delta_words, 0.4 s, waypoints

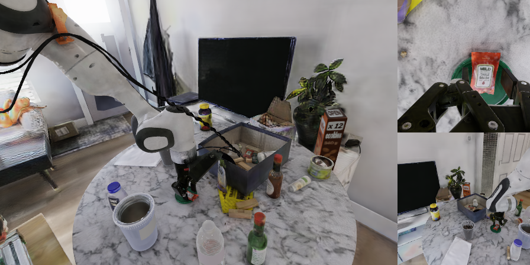R -79 548 536, 1 100 0, -59 0 -81, 46. Camera 572, -4 48 88, 100 8 0

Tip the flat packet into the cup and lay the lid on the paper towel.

R left 1 down 1 away 2 ccw 1 open 1
